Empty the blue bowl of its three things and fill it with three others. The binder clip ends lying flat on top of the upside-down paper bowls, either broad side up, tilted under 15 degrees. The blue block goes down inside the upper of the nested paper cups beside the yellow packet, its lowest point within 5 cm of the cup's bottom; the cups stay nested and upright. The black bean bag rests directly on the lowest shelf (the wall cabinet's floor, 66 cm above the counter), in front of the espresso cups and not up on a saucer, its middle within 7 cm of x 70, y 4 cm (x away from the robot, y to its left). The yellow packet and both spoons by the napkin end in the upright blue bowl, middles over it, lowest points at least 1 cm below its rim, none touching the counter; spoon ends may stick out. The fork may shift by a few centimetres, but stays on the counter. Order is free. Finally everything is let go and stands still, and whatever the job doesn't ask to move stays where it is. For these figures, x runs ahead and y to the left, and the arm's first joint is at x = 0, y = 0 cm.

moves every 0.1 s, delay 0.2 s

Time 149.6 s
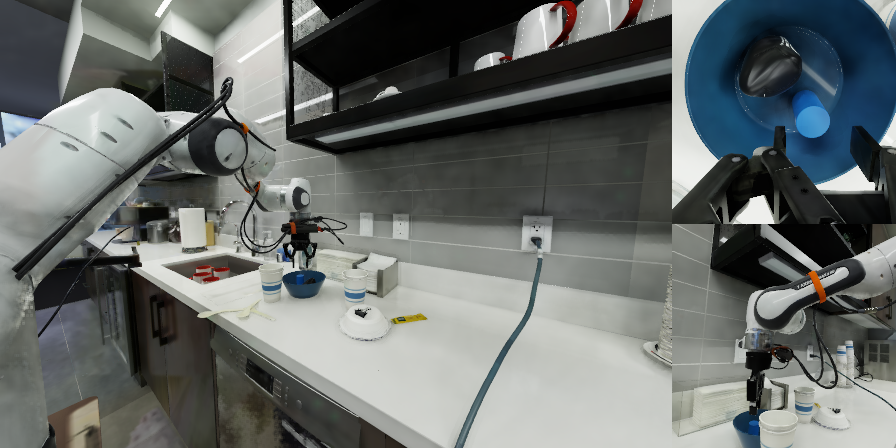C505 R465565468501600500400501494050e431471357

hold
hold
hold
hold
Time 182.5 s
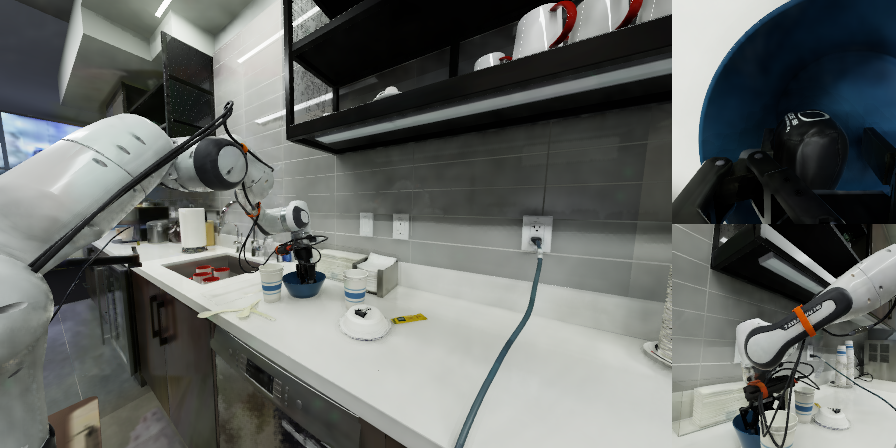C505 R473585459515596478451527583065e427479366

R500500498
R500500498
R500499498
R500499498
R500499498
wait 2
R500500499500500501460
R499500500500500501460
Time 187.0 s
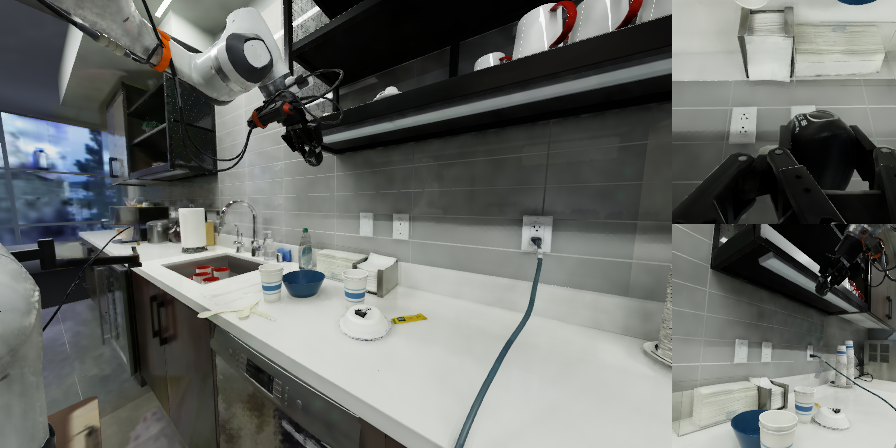C505 R484463422541575552421501561044e395443291

R513420492513499492490
R514419495513499492490
R516419496513499492490
R521420502514499491490
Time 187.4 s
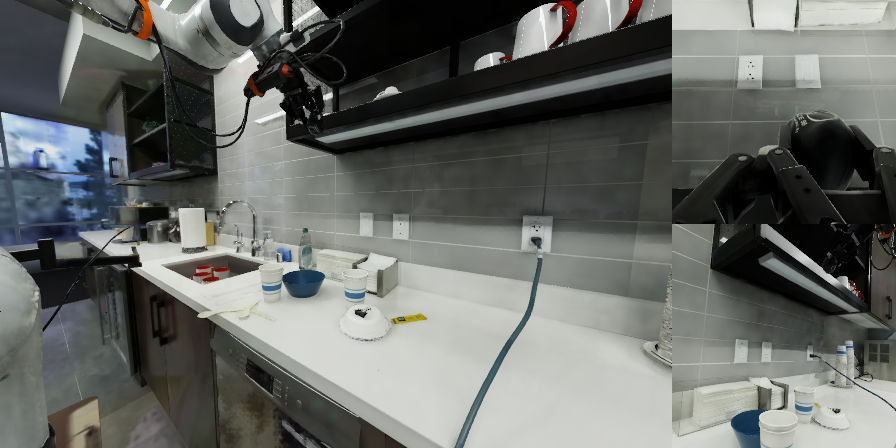C505 R487441418547564561420501560044e393444287

R526421507514499491490
R533439520511499493490
R538457531507499495490
R541470538504499497490
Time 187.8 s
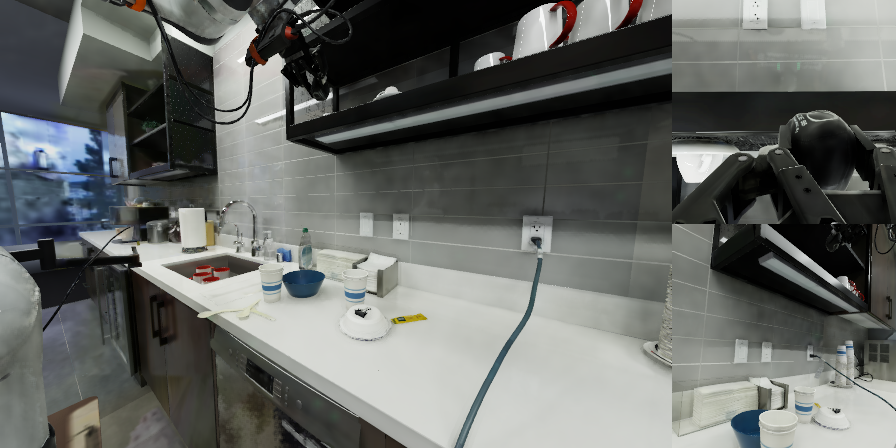C505 R491418416552551569420500560044e395443288

R534479534503499498490
R531485533
R527488530
R524490526
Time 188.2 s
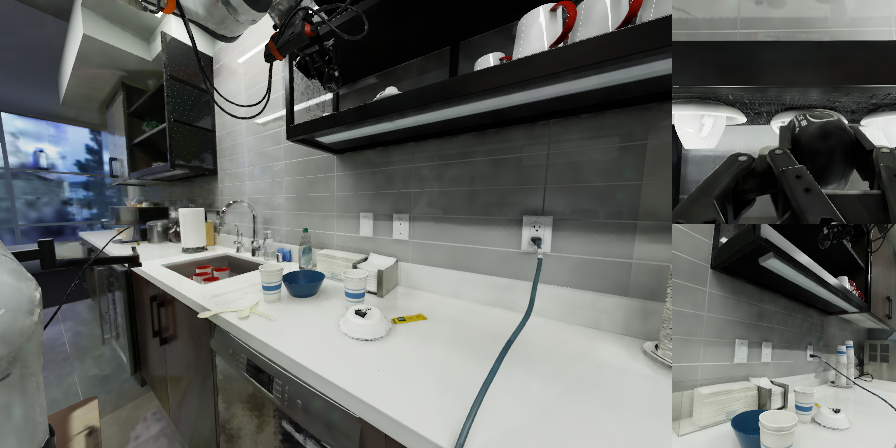C505 R500411423553547571420500560044e401442297

R522491523
R520492520
R515491515
R513491513
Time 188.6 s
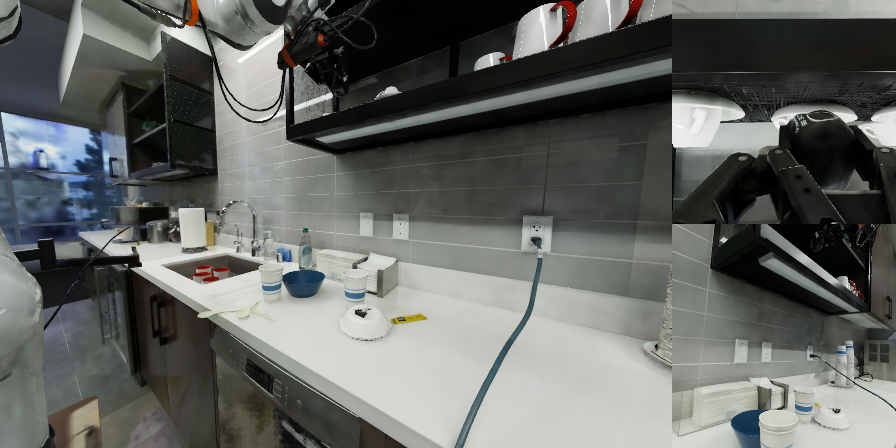C505 R505411430553547571420499560044e406442304

R511492512
R511492511
R511493511
R511494511
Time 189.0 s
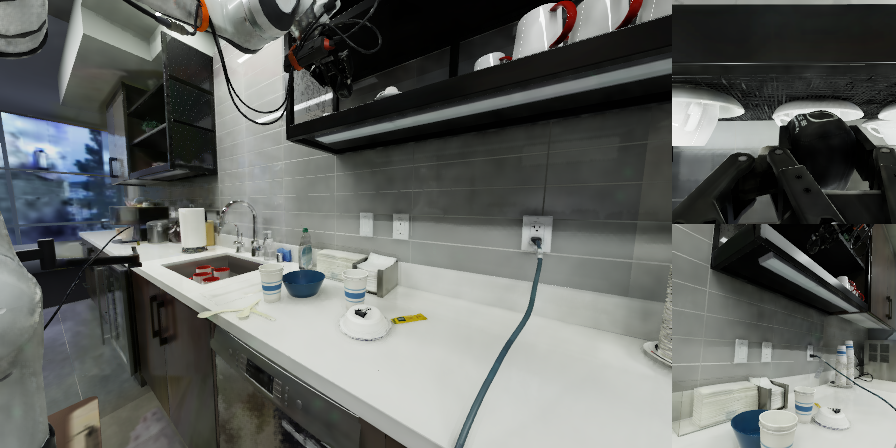C505 R508411433553546571420499560044e408442308

R510494510
R508494508
R506494506
R505493504
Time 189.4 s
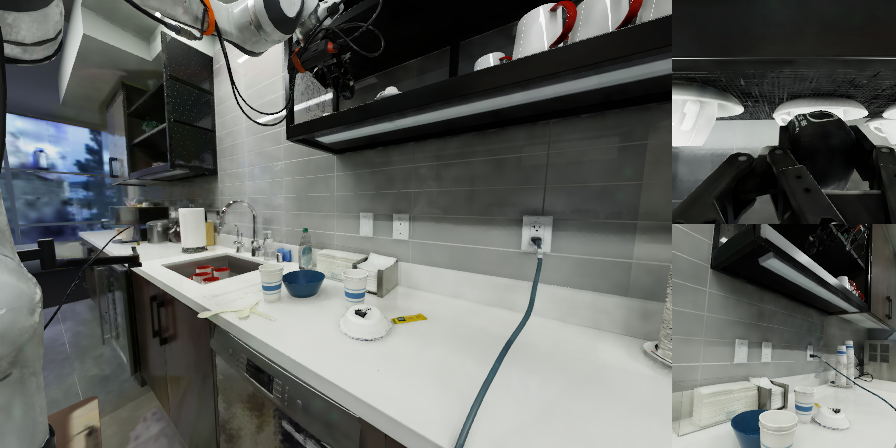C505 R510411435553546571420499560044e410443311

R504493503
R504494503
R504494503
R503496503
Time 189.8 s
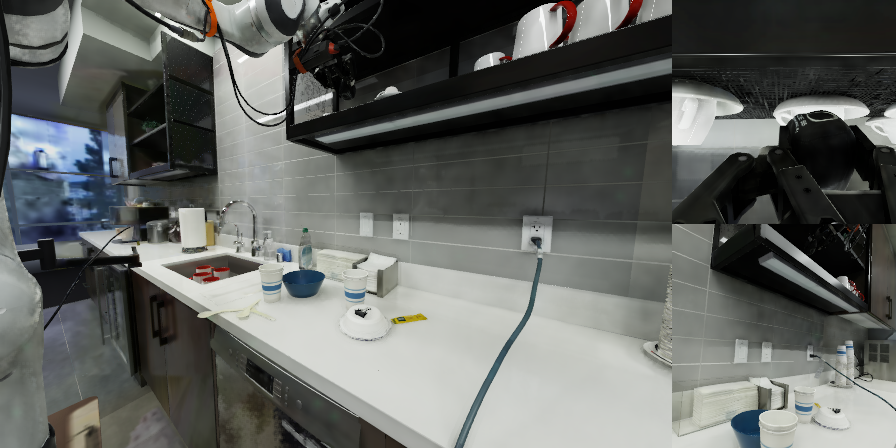C505 R510411435553546571420499560044e410443311

R502497502
R501498502
hold
hold
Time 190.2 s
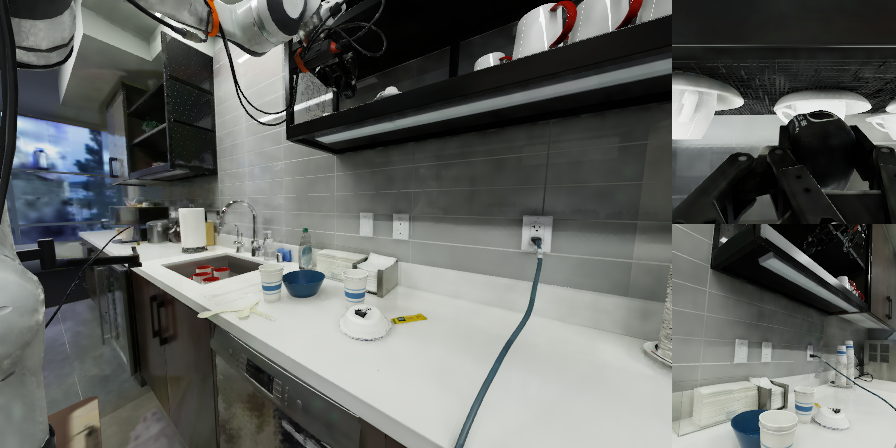C505 R511410436553545572420500560044e411443312

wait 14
R501503501
R503504503
R504505503
R506506505
R507507506
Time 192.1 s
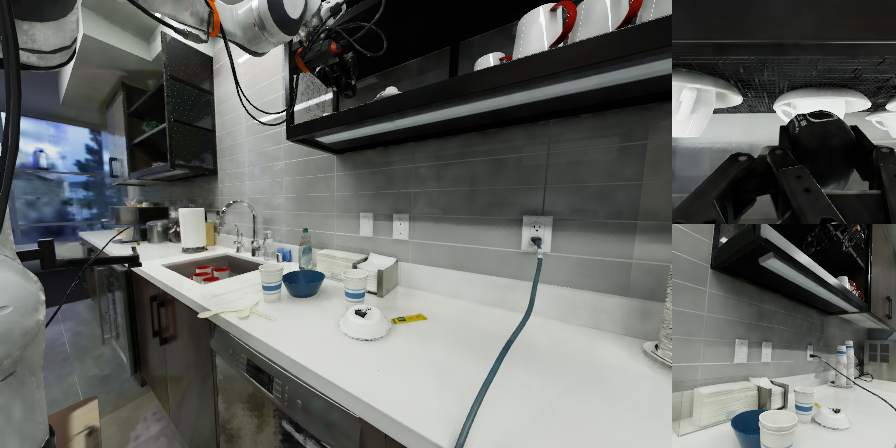C505 R511409437553545572420499560044e411443313

R507505506
R507505507
R508504508
R508503507
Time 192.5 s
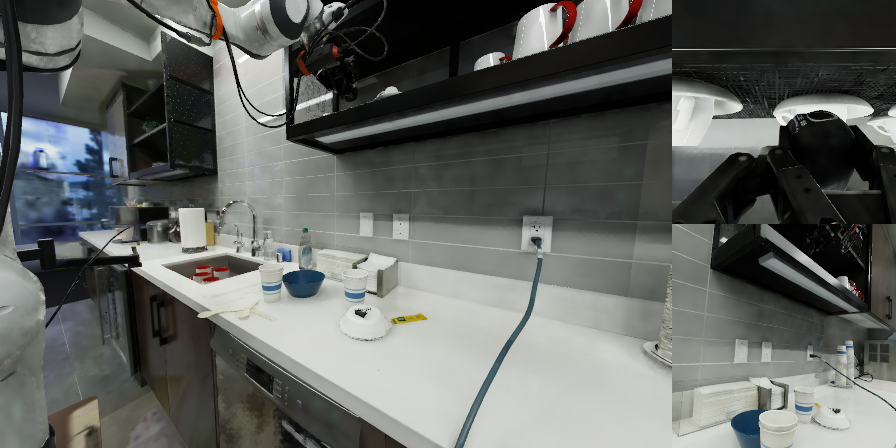C505 R512411438553546572420499559044e412443314

R509503508
R509503508
R508502507
R508503507
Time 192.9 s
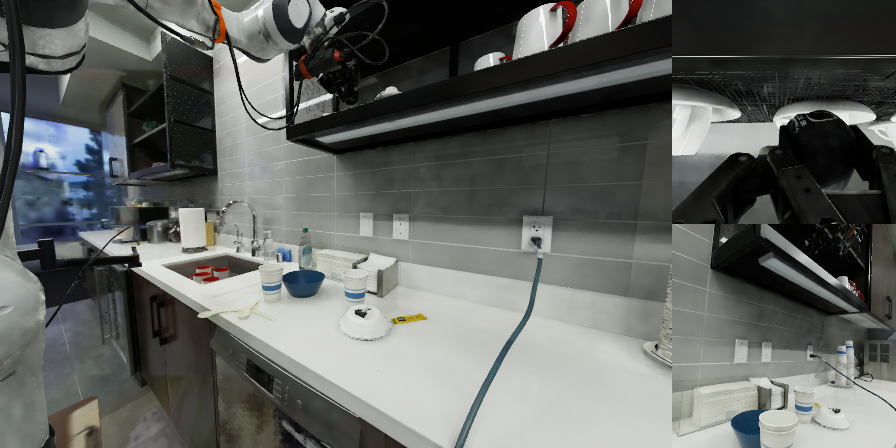C505 R513413439552546572420499559044e412443315

R508504506
R507504506
R507505505
R507507505
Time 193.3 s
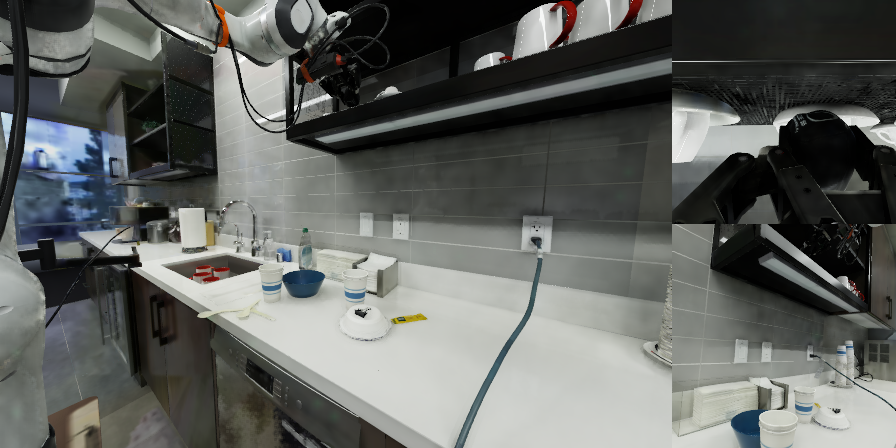C505 R514415440552546572420499559044e413444316

R506507504
R505508503
R505509502
R504508501
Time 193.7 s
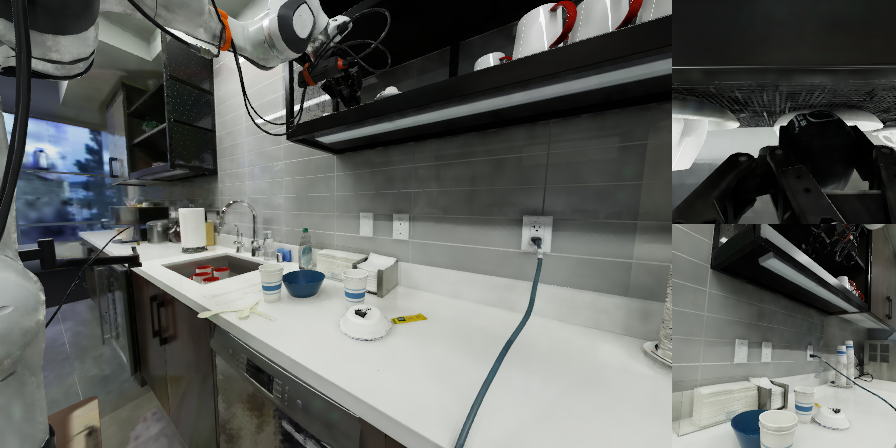C505 R515416441553546572420499559044e413444316

R503510500
R502510500
R502509499
R501507498500500499526
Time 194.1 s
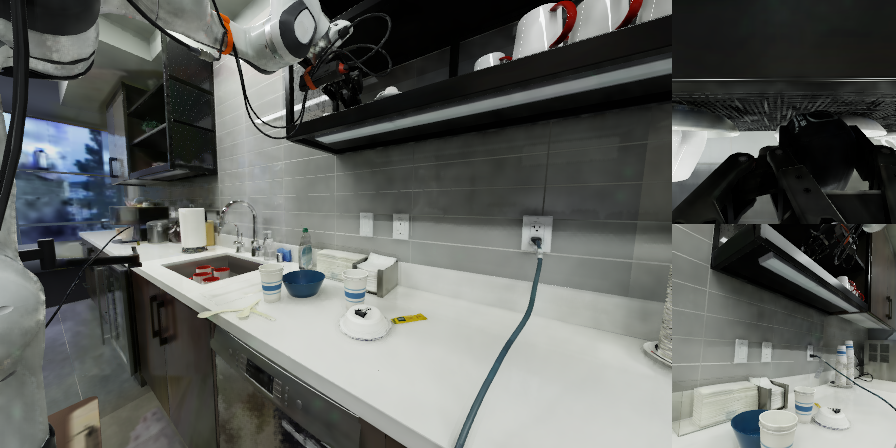C505 R516418442553546572420499560044e413444316

R500505498500500499526
R499503497500500499526
R499503497500500499519
R499503497500500499511
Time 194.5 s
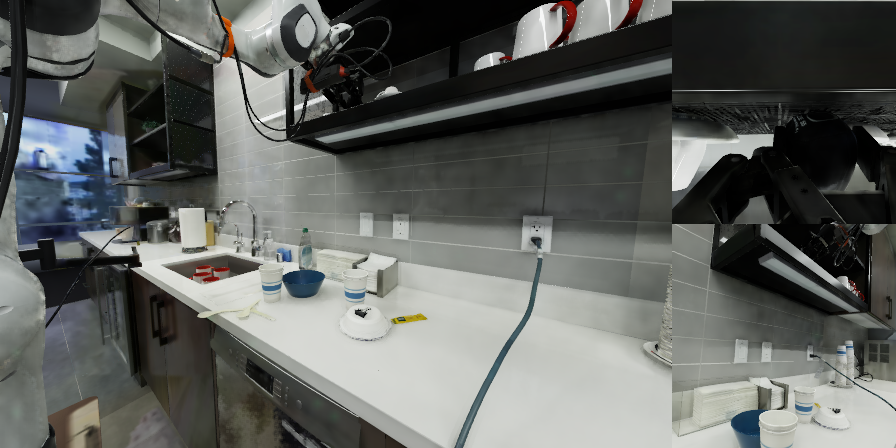C505 R517420443553546572420499560055e413444316

R499503497
R499503497
R499502498
R499501498
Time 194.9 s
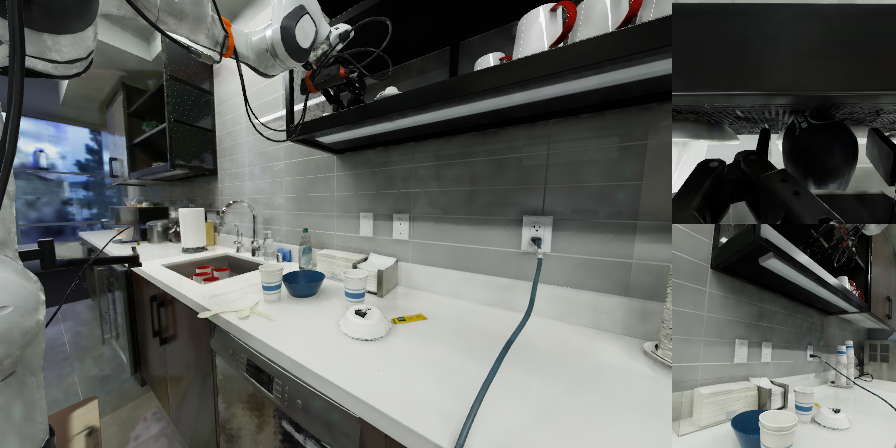C505 R517420442553545572420500560070e413444316

hold
hold
hold
hold
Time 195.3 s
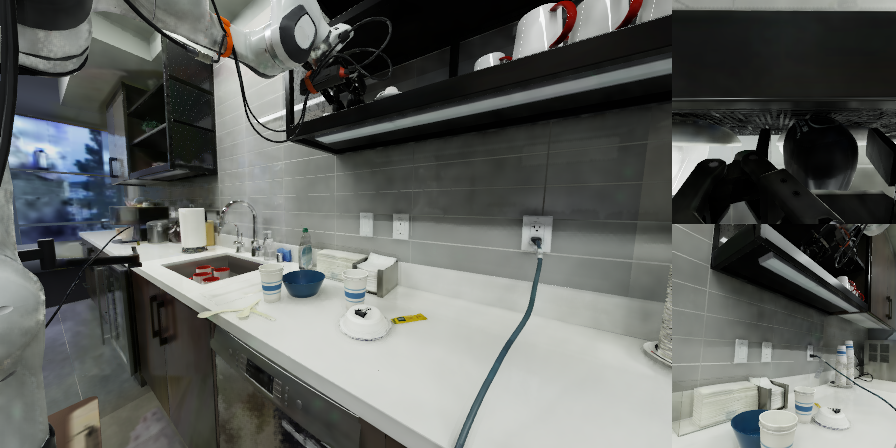C505 R516420442553545572420500559070e413444315

hold
hold
hold
hold
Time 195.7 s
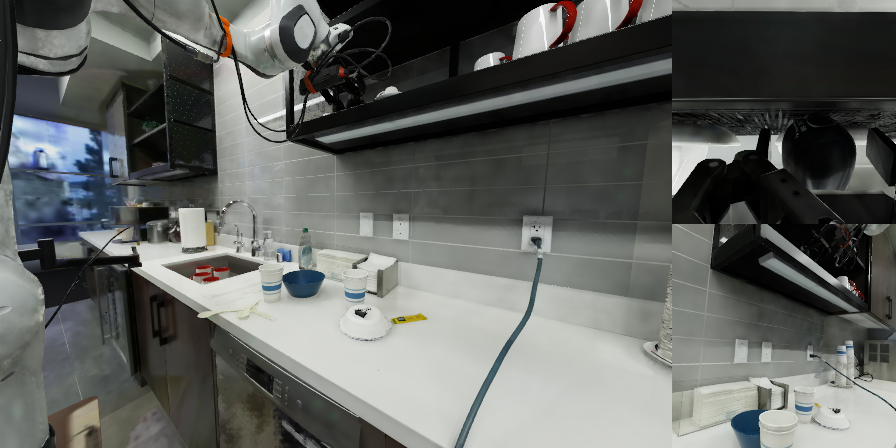C505 R516420442553545572420500559070e412444315

R495494492
R489489484
R481483473
R474480465
R470481460
R469491456498501505500
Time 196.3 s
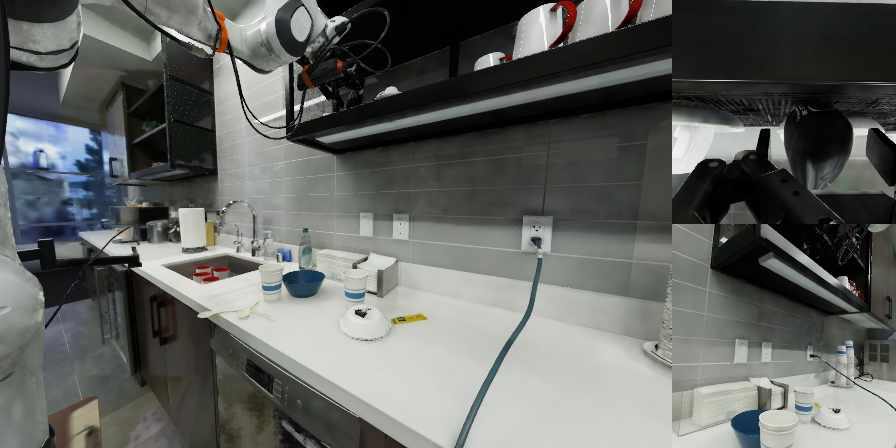C505 R514416438554543572420502559070e411443312

R469501453496502507500
R471509454495503508500
R480525462494504509500
R488540470493505509500
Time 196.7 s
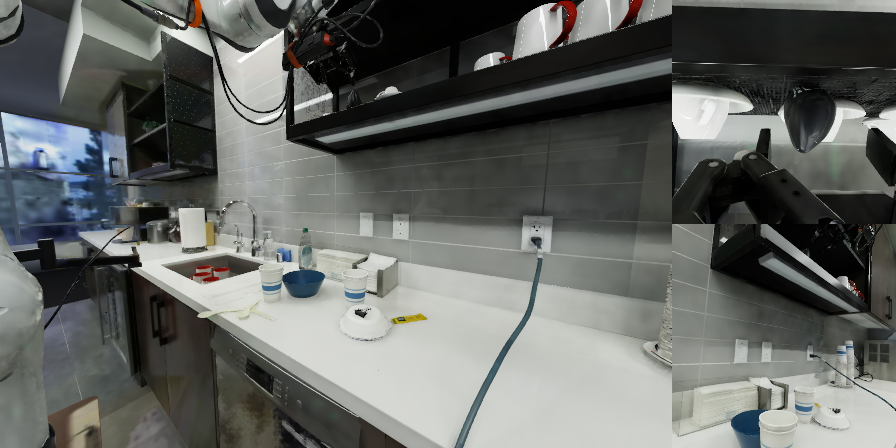C505 R507411427554544572419502559070e405442303

R495551476493505510500
R498544484494505508500
R500544485495505508500
R499544485495505508500
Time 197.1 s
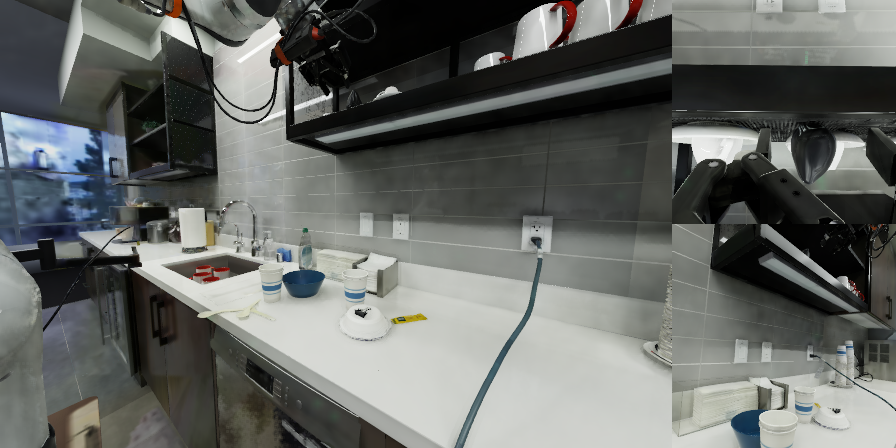C505 R503419419553552567421502561070e401442295

R500547483495505509500
R499537485496505507500
R500538484496505507495
R500540484496505507495
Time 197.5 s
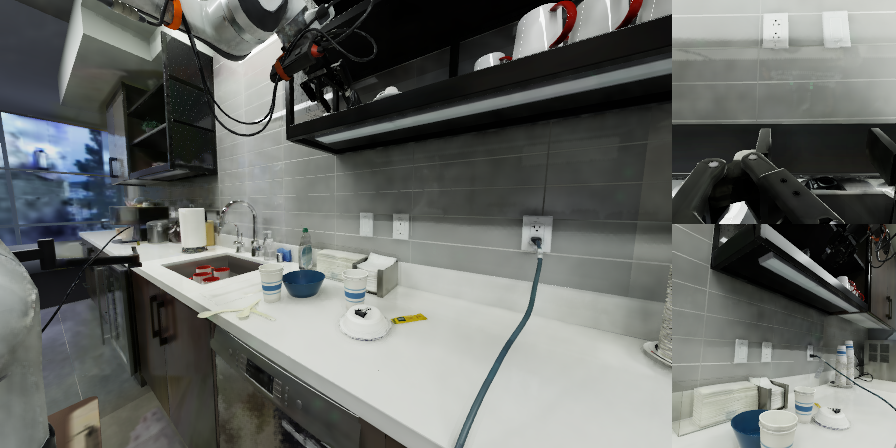C505 R504432416552558562423501563070e399442293

R500545483495505508500
R500536485496505507500
R501536486496505507500
R501538485496506507500
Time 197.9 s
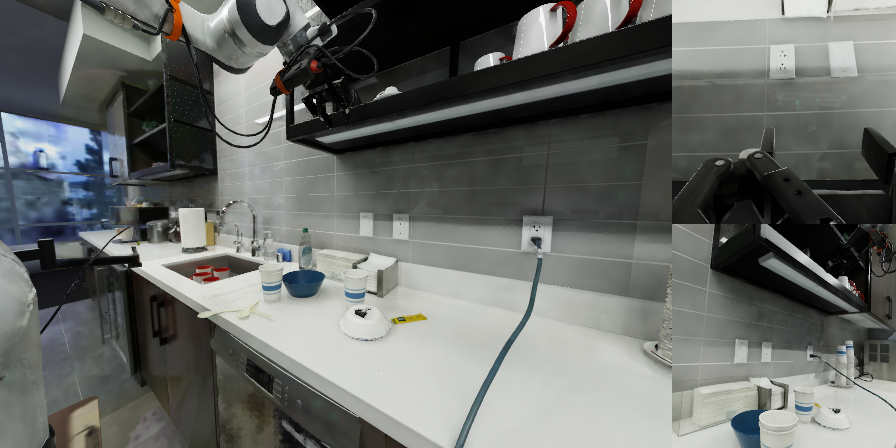C505 R505444413551564558424501565065e397443291

R502543484496506507500
R501535486497505506500
R503535487497505506500
R505536488497506506500
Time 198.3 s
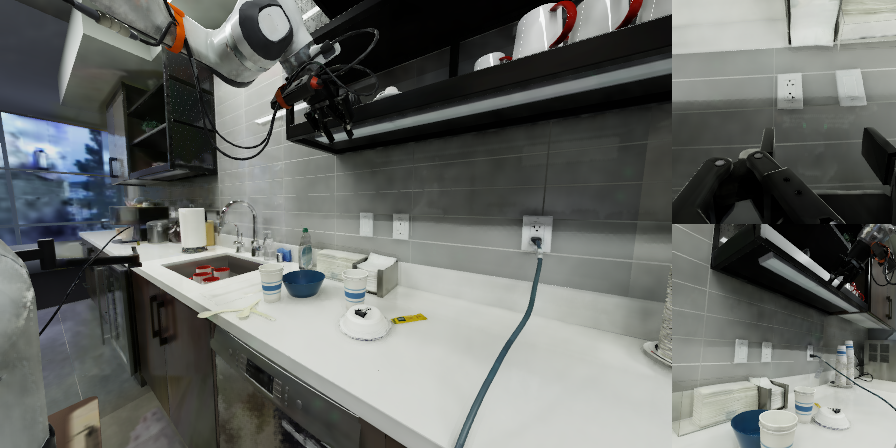C505 R505456410549570553426501567065e396443290

R507541488496506506500
R507532490497506505500
R510533492497506505495
R513535494497506506495
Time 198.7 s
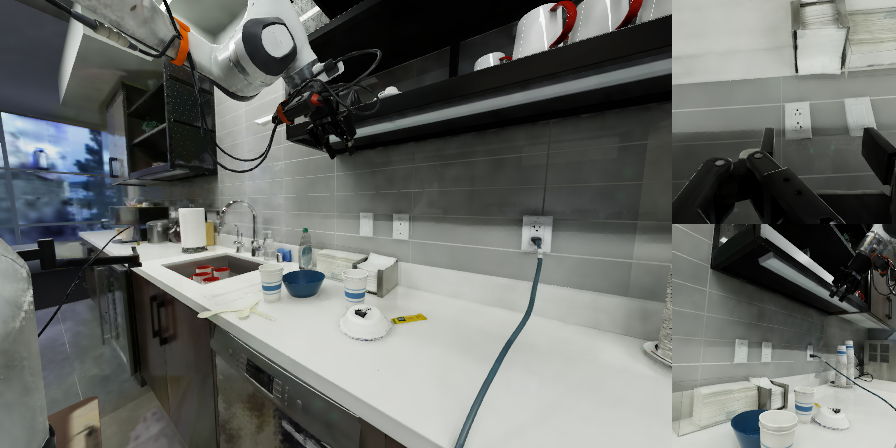C505 R506468407547575548428501569065e396443290

R516540495496507506500
R516532497497506505500
R519533498497507506500
R521534499497508506500
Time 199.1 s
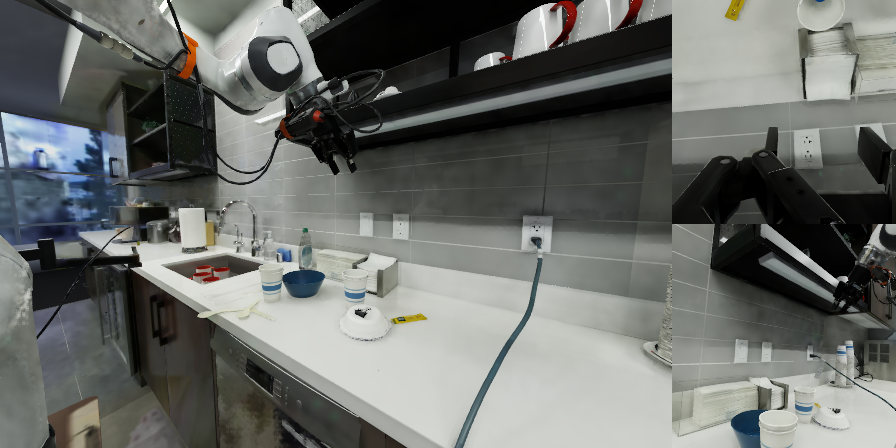C505 R508480404544579542430501571060e397443292

R524538498497508507500
R521531499498507506500
R523531501498508506500
R524532502499509507500
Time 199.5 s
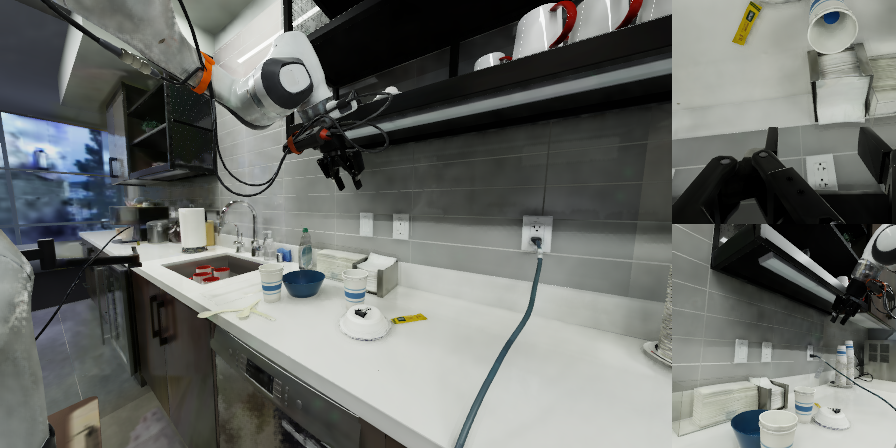C505 R512491403541583536433501574060e400442296

R527535503498510508500
R525527504499509507500
R528527507499509507500
R531527510499509508500
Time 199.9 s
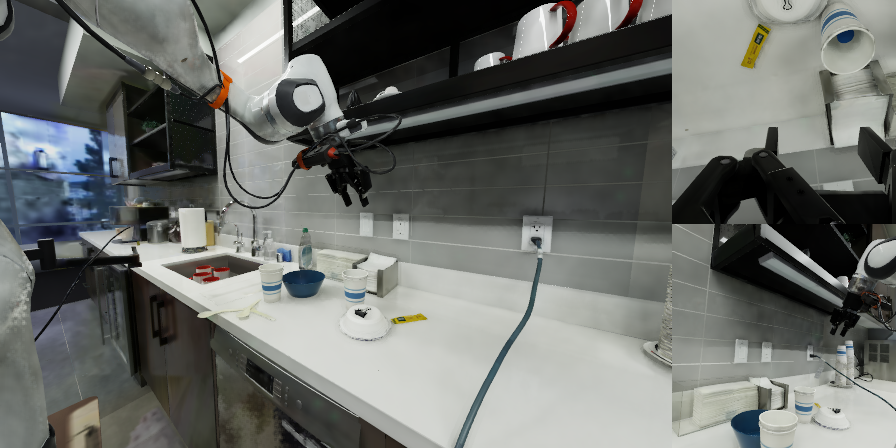C505 R516503402538587530437501577060e404442301

R534530511499510509500
R529524511500508508500
R531525512499509508495
R532526513499509509495
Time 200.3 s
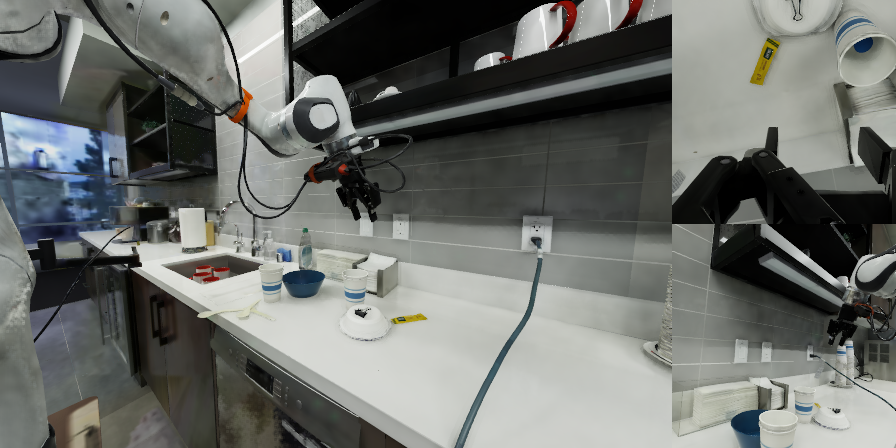C505 R523513402535590525441500581060e410443308

R534529513499510510500
R528523511499508509500
R529525511498508509493
R530526512497509510493
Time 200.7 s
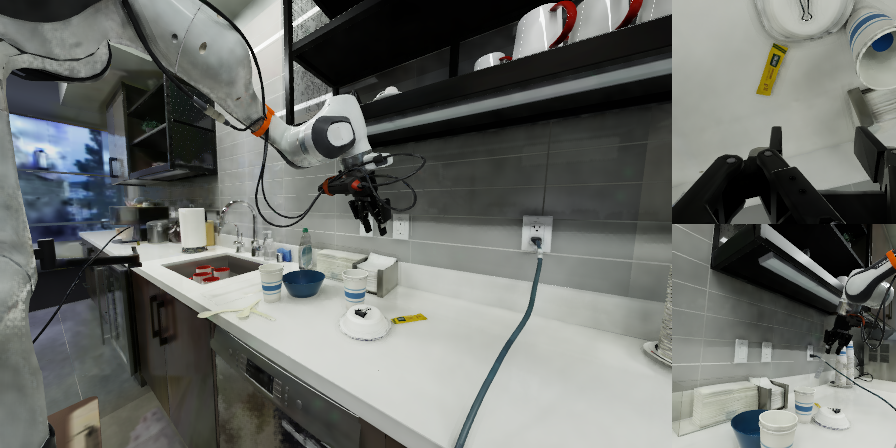C505 R531522404531592522446499584055e418445316

R532529513497509510495
R528523512498508509500
R529526513498508509500
R530528513498509509500
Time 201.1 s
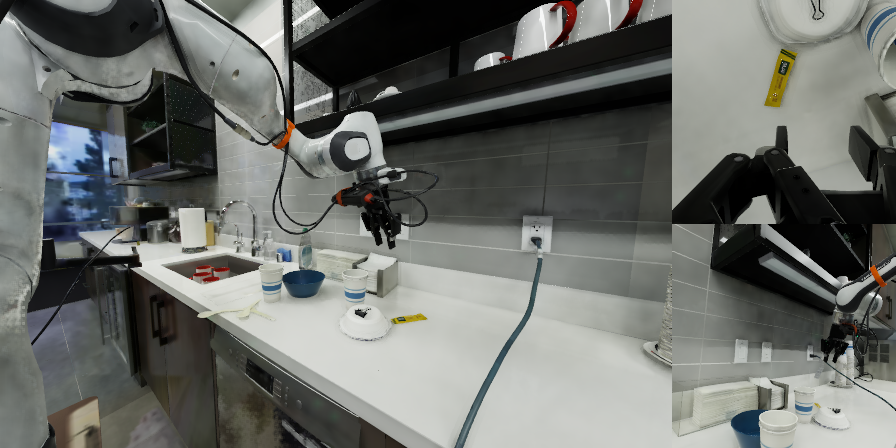C505 R538531405527595517450498587048e426449324

R532531514497510510500
R527524513498509509500
R526528514497509509500
R524531514497509509500
